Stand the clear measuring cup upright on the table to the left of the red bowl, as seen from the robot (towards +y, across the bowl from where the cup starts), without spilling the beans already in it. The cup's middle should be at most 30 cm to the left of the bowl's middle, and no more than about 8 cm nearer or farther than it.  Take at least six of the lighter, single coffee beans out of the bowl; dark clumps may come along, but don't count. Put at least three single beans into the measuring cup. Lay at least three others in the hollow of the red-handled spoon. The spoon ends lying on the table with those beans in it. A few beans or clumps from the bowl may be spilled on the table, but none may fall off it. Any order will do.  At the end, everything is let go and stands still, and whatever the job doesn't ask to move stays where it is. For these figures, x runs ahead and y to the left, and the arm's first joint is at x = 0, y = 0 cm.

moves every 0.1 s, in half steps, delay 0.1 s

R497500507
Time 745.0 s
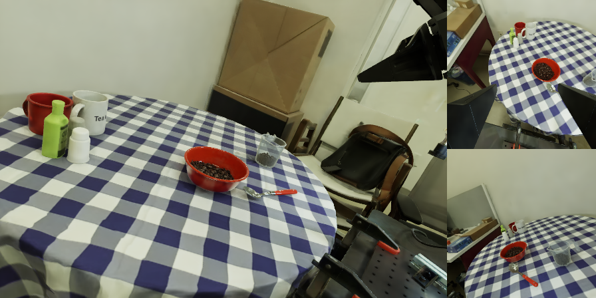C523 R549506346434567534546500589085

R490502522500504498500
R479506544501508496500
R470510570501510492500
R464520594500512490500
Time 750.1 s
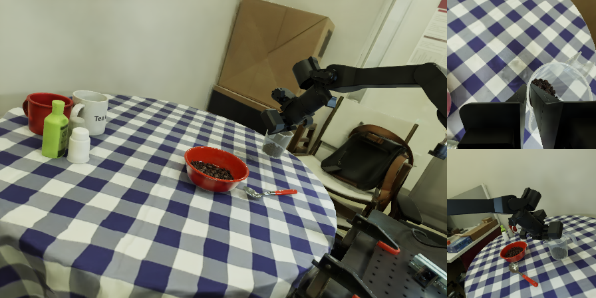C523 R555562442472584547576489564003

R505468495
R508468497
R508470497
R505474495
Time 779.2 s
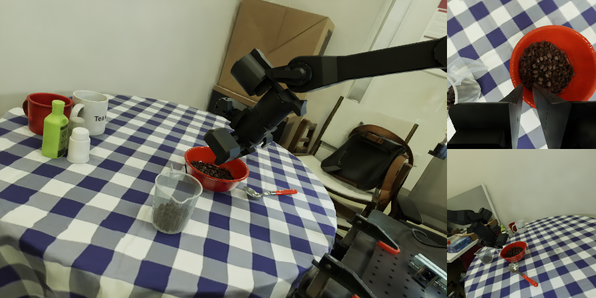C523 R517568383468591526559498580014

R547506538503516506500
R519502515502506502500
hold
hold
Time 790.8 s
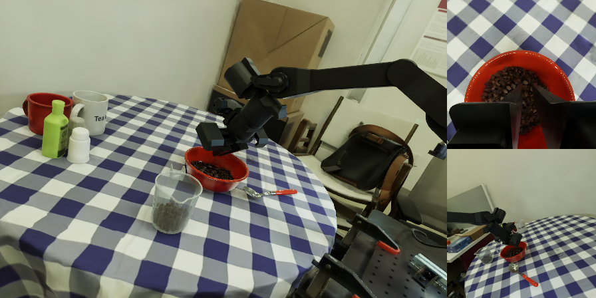C523 R517574405474589538580497561013

R493520507
R494522509
R492524510
R494528509
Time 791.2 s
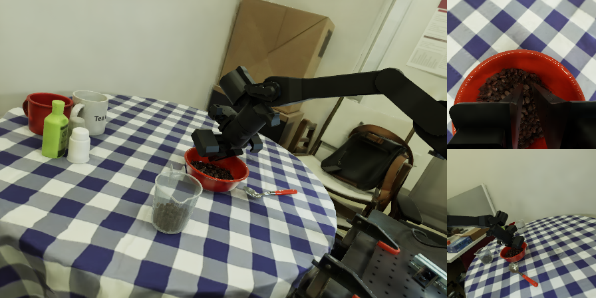C523 R515579406474589538580497561013

R493520507
R496512503
R500506502
R500506500
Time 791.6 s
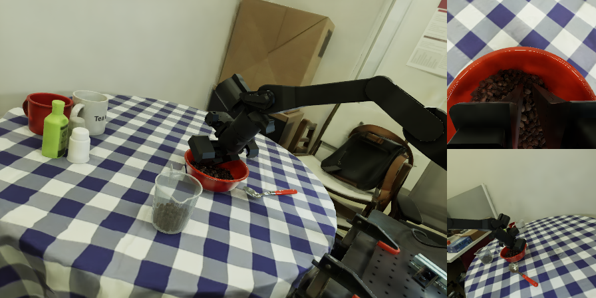C523 R515583407474589538580497560013

R500506500
hold
hold
R500502500498500500495
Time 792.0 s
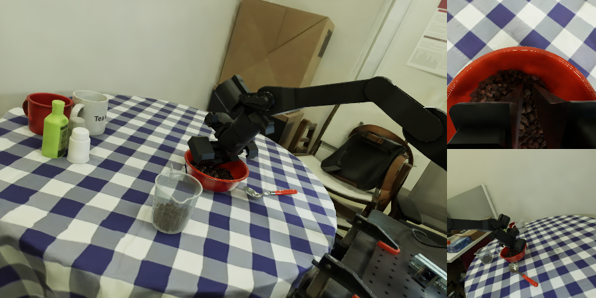C523 R515584408474588539580497560013

R500502500498500500495
R500500500500500500495
R500500500500500500495
R502502500500500500495
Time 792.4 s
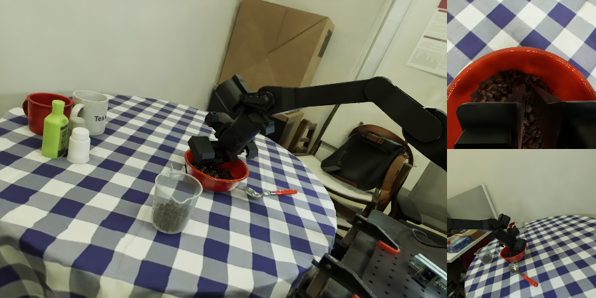C523 R514584408473589538579498561006

R500500500500500500495
R503490495500500500509
R505480493
R506472489
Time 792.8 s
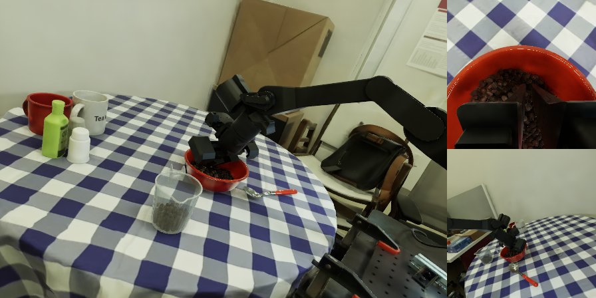C523 R515583407474589538579498561006

R506466491
R505472491
R507474493
R507472493
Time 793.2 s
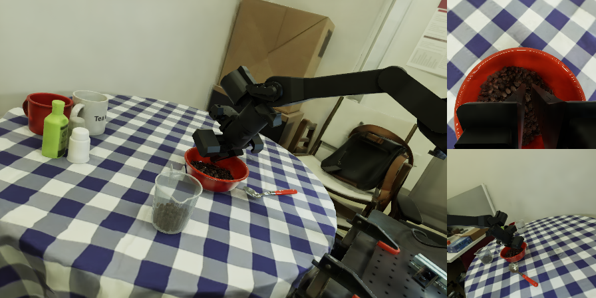C523 R516578405473589538579498561006

R506470491
R505468493
R505474493
R503486495
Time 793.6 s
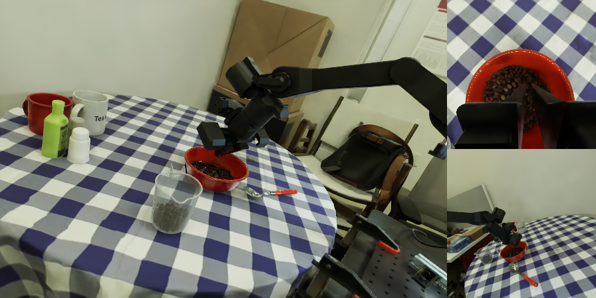C523 R517573404473589538579498561006

R502494500
R500496500
R498494500
R498496500
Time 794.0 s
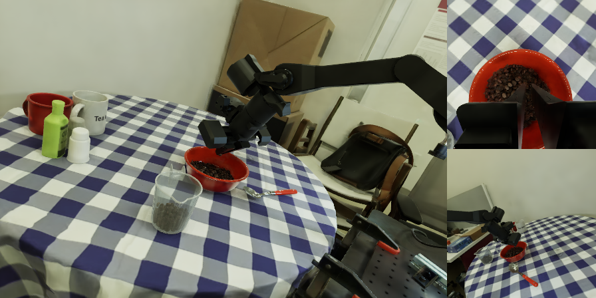C523 R518572403473589538579498561006

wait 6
R518500499497496496500
R561508487489486486500
R610516470479476473500
R639516457474470470500
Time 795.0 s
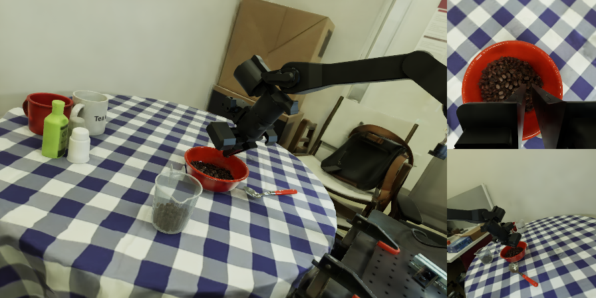C523 R526572402477592532576496565006

R629512451475472476500
R586508458481480485500
R537504479491492494500
R507502493
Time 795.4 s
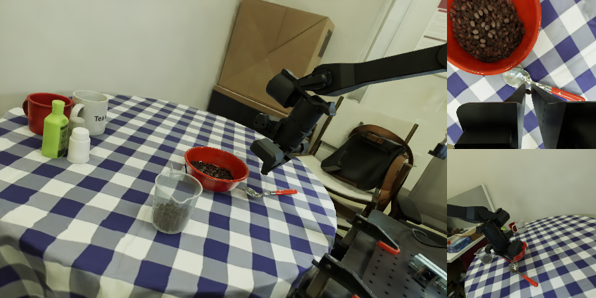C523 R547573394486598515564497577006

hold
hold
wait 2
R498512500
R494522503
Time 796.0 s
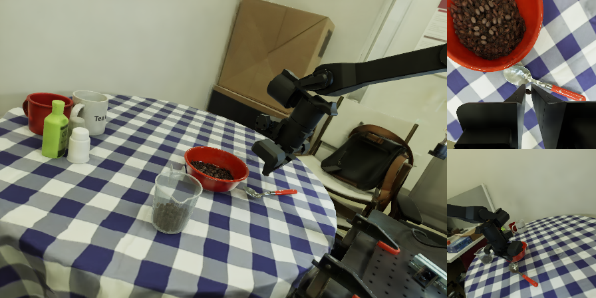C523 R548573393486598515563497577006

R494530501
R494532499
R494532501
R494532503
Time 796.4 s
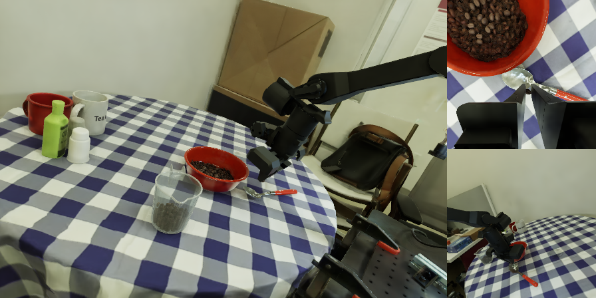C523 R546579393486598515563497577006

R494530501
R498522500
R498516500
R498512502
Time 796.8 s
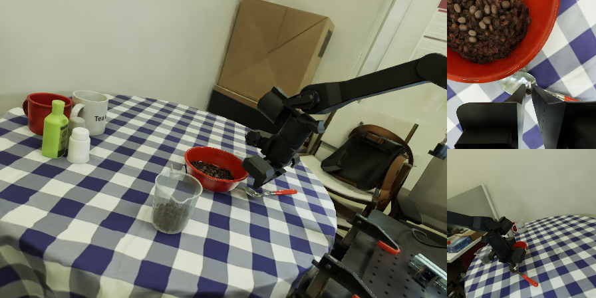C523 R546584393486598515563497577006

R498512502
R496510501
R498506500500500500514
R500502500500498500509
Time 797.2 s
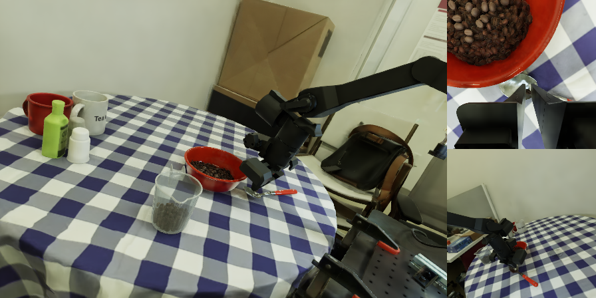C523 R545586394486598515563497577009

hold
R500502500500500500495
R500500500500500500505
hold
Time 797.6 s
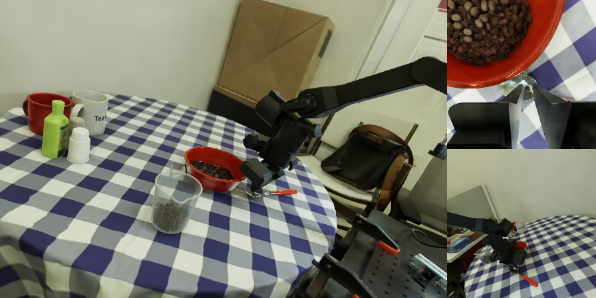C523 R545586394486598515563497578014

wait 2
R502492498
R504486497
R505476495
R507472495
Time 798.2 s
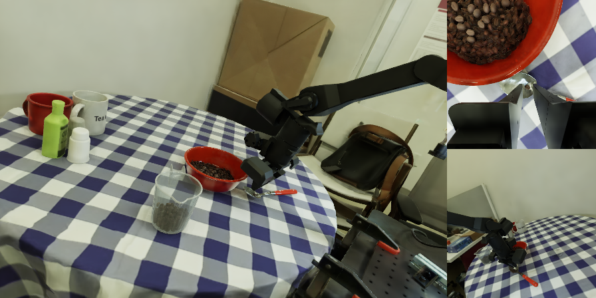C523 R546584394486598515563497578014

R505472495
R505470493
R507470495
R505470495
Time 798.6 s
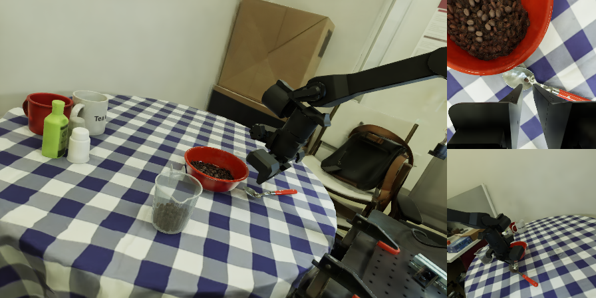C523 R547578393486598515563497578014

R505470495
R503476495
R502486500
hold
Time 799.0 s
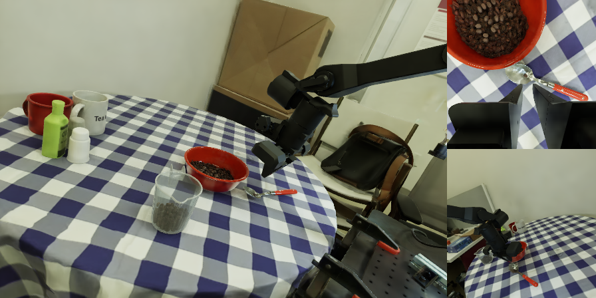C523 R548573392486598515563497578014

hold
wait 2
R494498503500504500500
R478498512505514503500
R459496523511524504500
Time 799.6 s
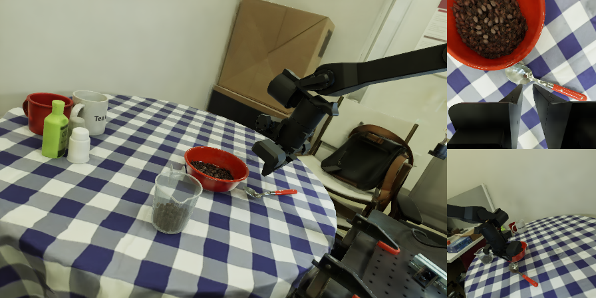C523 R547573392486598515565497576014

R442496531515534505500
R429492533518540511500
R426490531519544515500
R428490529517544517500
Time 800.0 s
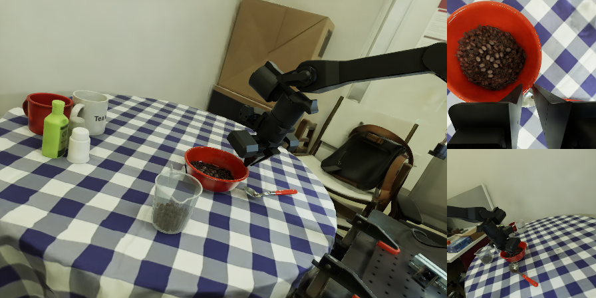C523 R535572399486595529581493558014

R435490522515540518500
R448492513513530516500
R467492508508518511500
R487498504503508504500
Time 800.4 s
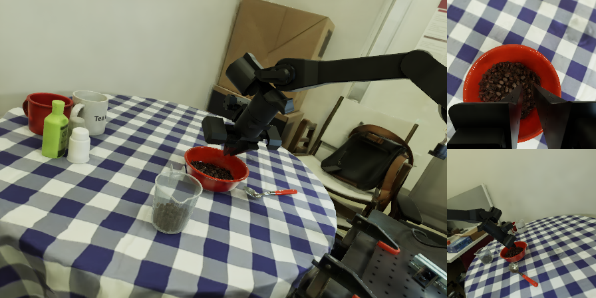C523 R522570403485589543593498537014

hold
hold
hold
hold
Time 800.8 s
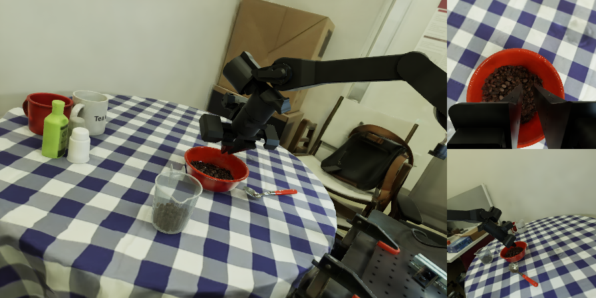C523 R521570403486589544594498535014

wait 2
R499512504
R497522507
R496528511
R496528511
R495522509
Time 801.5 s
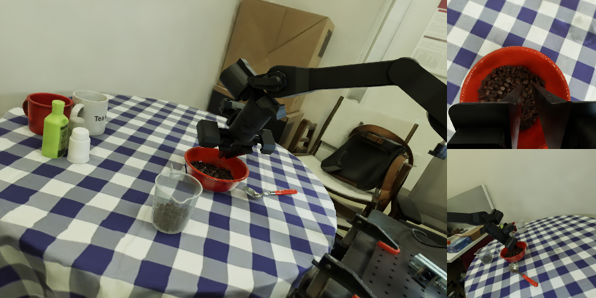C523 R521574404486589544594498534014

R498522511
R496526511
R496528511
R496526511
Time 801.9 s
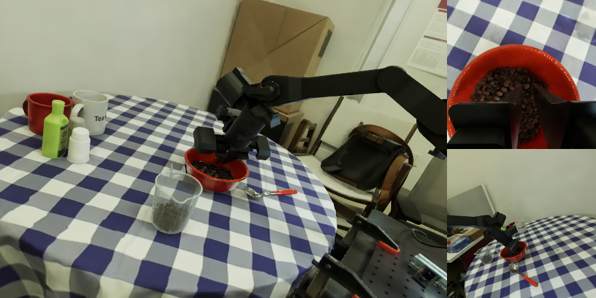C523 R520579406486589544594498534014

R495520509
R499514504
R498506502
R498506500
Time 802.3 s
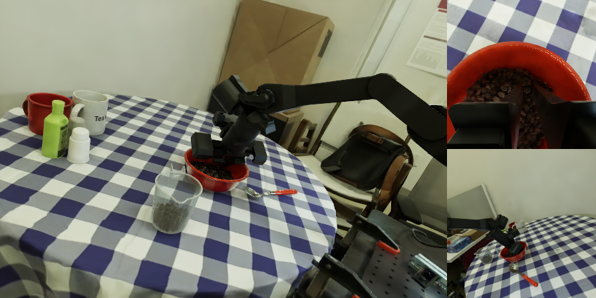C523 R520583408486589544594498534014

R500506502
hold
hold
R502502502500500500495
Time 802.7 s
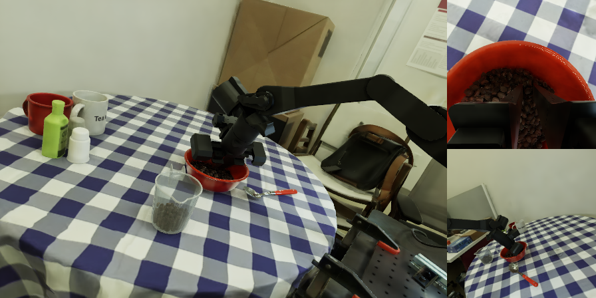C523 R520584408486589544594498534014

R500502500500500500495
R500502500500500500495
R500500500500500500495
R500500500500500500495
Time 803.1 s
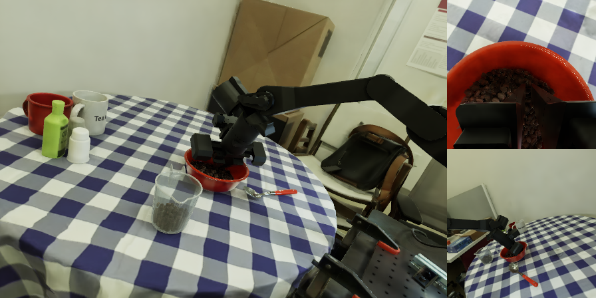C523 R519584408486589544594498534007

R500502500500500500495
R502502500500500500495
R500502500500500500495
R501490496500500500509
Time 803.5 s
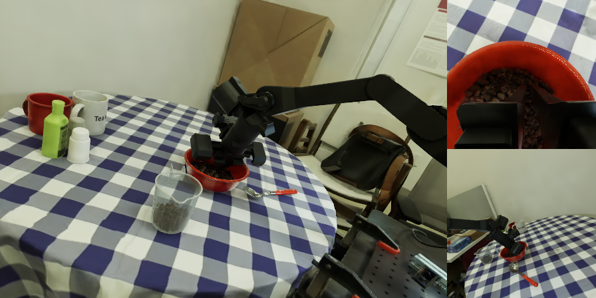C523 R519584408485589544594498534006

R503476491
R504472487
R502468489
R503474493
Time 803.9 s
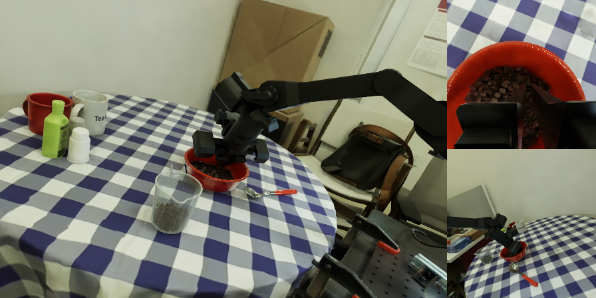C523 R520580406486589544594498535006

R503474491
R505470491
R504468489
R502468489
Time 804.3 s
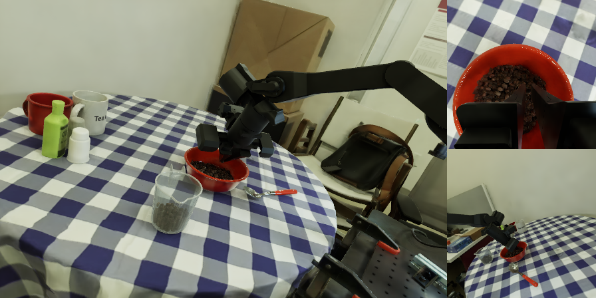C523 R521575405486589544594498535006

R501474492
R501486496
R500492498
hold
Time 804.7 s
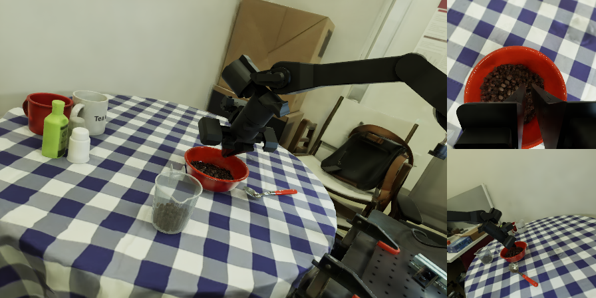C523 R521572403486589544594498535006

hold
R498494500
R498496500
hold
hold
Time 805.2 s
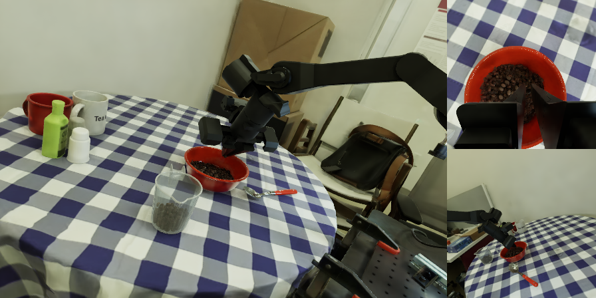C523 R521571403486589544594498535006

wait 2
R506500499500498498500
R520502497497490496500
R539502489495480493500
R556504482492470491500
R564504472490466492500
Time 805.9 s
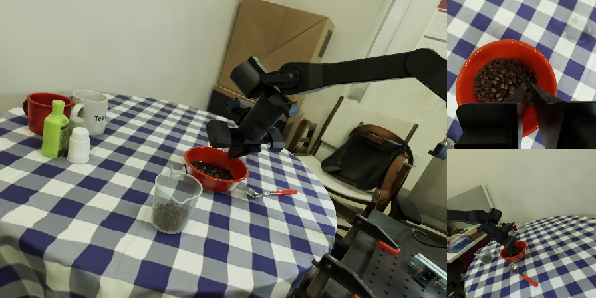C523 R527571401485590540590496543006

R571506467491464494500
R570508459491464494500
R562508459491466497500
R549506465494472499500
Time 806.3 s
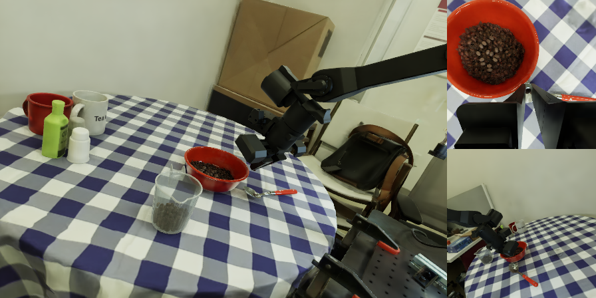C523 R541572394480594529577496563006

R530504476498482498500
R510500490500492500500
hold
hold
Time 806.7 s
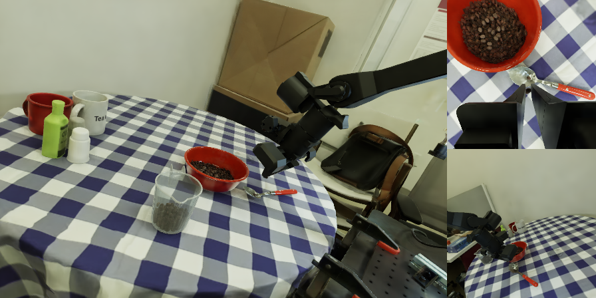C523 R547573390477594525570498571006

hold
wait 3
R496512503
R495524507
R493528507
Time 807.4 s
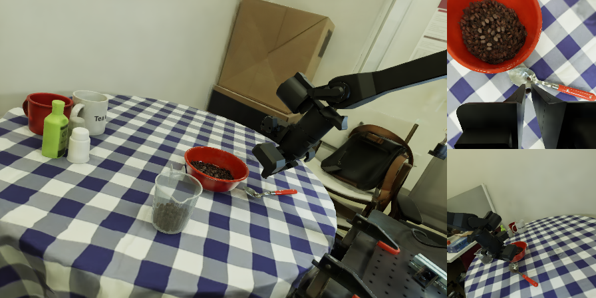C523 R546574391477594525570498571006

R493528507
R491528508
R494526509
R491526508
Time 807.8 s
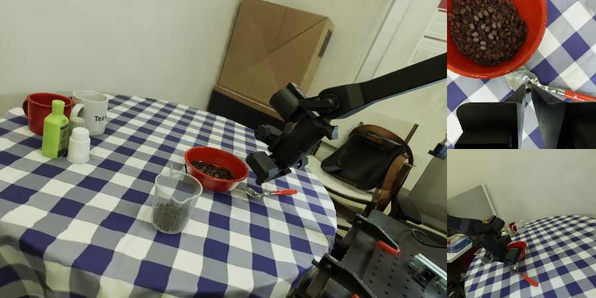C523 R545580392477594525570498571006

R493524507
R495518505
R496512503
R497508505
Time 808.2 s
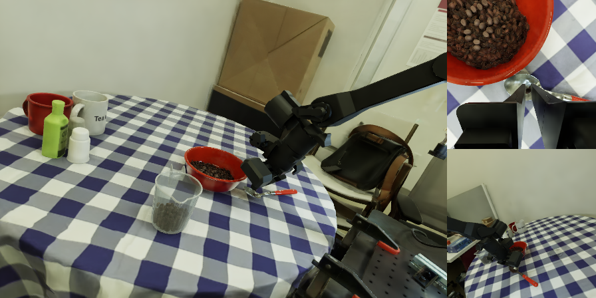C523 R544584393477594525570498571006

R499510504
R498506502500502500514
R500504500500500500509
hold
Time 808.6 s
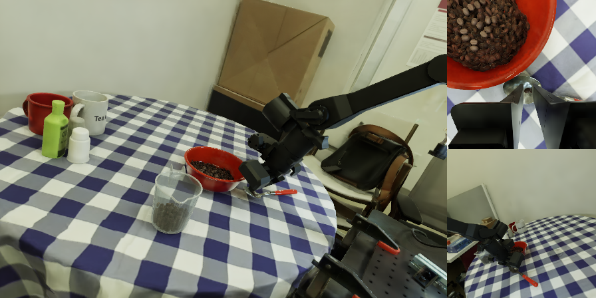C523 R543585393477594525570498571011

R500500500500500500495
R500500500500500498505
hold
hold
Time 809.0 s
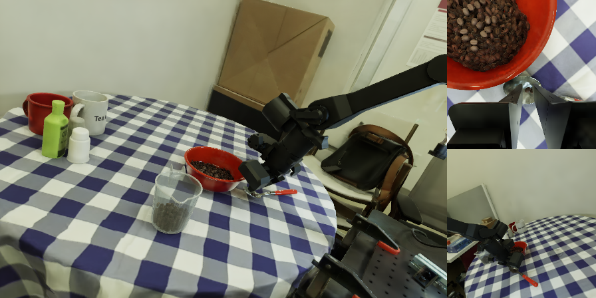C523 R543585393477594525570498571014

hold
R502492498
R504484497
R507478495
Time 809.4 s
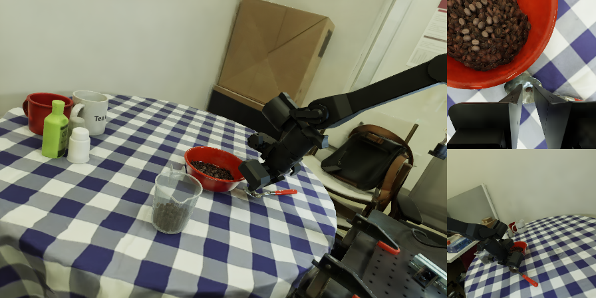C523 R543585393477594525570498571014

R509474494
R507472493
R509472492
R511472492
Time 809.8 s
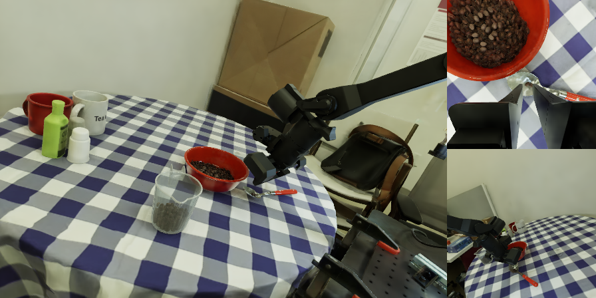C523 R544579392477594525570498571014

R509472492
R509474492
R507476493
R504484497
